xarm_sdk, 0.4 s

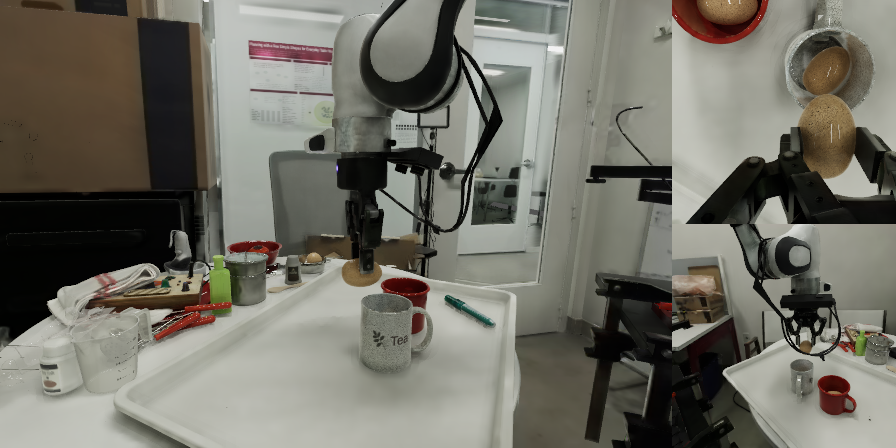R 542 -17 164, -4 -1 -100, -59 81 1, 43. Camera 349 492 326, 42 -89 -18, -90 -43 1
arm.set_servo_cartesian([542.5, -17.1, 164.2, 179.3, -2.2, -143.8])
arm.set_gripper_position(418)

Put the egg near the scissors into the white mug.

arm.set_servo_cartesian([506.4, -32.3, 159.3, 179.8, 0.1, -149.2])
arm.set_gripper_position(28)
